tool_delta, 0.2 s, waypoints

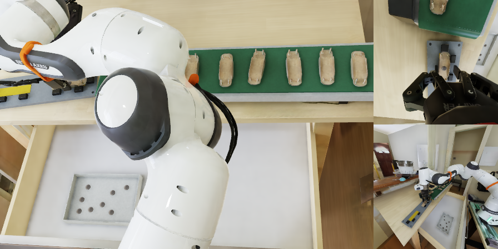R -460 813 647, 1 100 0, 5 0 -100, 48. Camera 848, -15 85 50, 98 17 0

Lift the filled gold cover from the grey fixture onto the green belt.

R497498505500499502499
